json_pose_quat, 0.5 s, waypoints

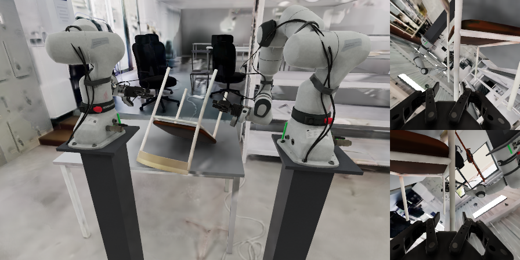R 506 -34 1078, 11 97 21, -78 -5 63, 66. L 604 400 1096, -8 -100 -5, 76 -3 -65, 66. Camera -756 -96 1476, 90 13 -42, 14 -99 0
{"right": {"position": [0.506, -0.034, 1.078], "rotation": [0.369, -0.231, 0.583, 0.686], "gripper": 0.066}, "left": {"position": [0.604, 0.400, 1.096], "rotation": [0.260, 0.327, 0.646, -0.639], "gripper": 0.066}}

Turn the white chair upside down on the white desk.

{"right": {"position": [0.513, 0.033, 1.091], "rotation": [0.368, -0.232, 0.590, 0.680]}, "left": {"position": [0.614, 0.332, 1.080], "rotation": [0.254, 0.329, 0.647, -0.640]}}
